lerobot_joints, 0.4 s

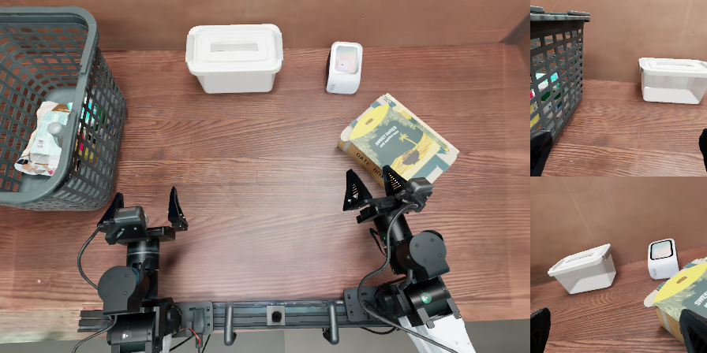R joints 13 11 0 8 4 21, 254 -202 198, 99 17 -2, 15 -92 -36, 92. L joints 1 0 2 -4 -1 -2, 244 248 198, 100 2 -3, 2 -100 2, 99. Camera 60 29 792, 33 -3 -94, -8 -100 0
{"right_j1.pos": 12.7, "right_j2.pos": 11.4, "right_j3.pos": 0.4, "right_j4.pos": 7.8, "right_j5.pos": 3.6, "right_j6.pos": 21.3, "right_grip.pos": 93, "left_j1.pos": 0.6, "left_j2.pos": 0.2, "left_j3.pos": 1.7, "left_j4.pos": -3.7, "left_j5.pos": -0.5, "left_j6.pos": -1.9, "left_grip.pos": 100}

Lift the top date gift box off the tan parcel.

{"right_j1.pos": 22.8, "right_j2.pos": 38.2, "right_j3.pos": 3.5, "right_j4.pos": 27.1, "right_j5.pos": 28.4, "right_j6.pos": 41.1, "right_grip.pos": 80, "left_j1.pos": 0.6, "left_j2.pos": 0.2, "left_j3.pos": 1.7, "left_j4.pos": -3.7, "left_j5.pos": -0.5, "left_j6.pos": -1.9, "left_grip.pos": 100}
